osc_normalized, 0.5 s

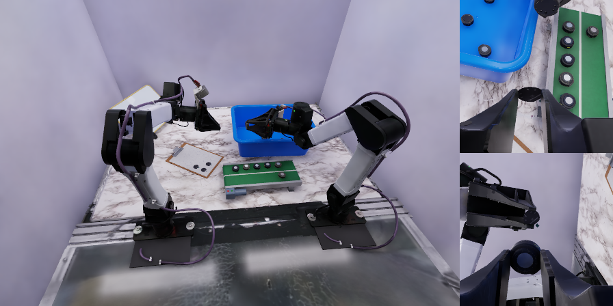R 304 -29 212, 47 88 -3, 1 -3 -100, 28. L 301 106 219, 10 -97 -21, -98 -13 17, 22. Camera -386 112 710, 73 -6 -68, -8 -100 0

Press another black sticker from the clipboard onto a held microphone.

[-0.031, 0.093, 0.021, 0.065, 0.066, -0.066, 0.67, 0.004, -0.157, 0.016, -0.053, -0.064, -0.057, 0.74]
